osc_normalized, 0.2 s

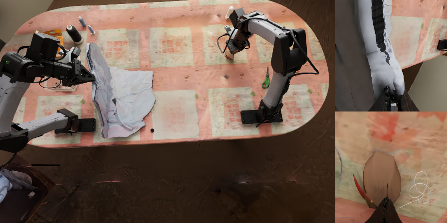R 350 -360 45, 0 -2 -100, 32 -95 2, 1. L 126 285 295, 7 -65 -76, 10 -75 65, 9. Camera -209 4 1010, 25 0 -97, -5 -100 -1

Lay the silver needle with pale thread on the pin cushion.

[-0.002, -0.001, 0.000, 0.000, 0.000, 0.000, 0.99, 0.000, 0.000, 0.000, 0.000, 0.000, 0.000, 1.00]
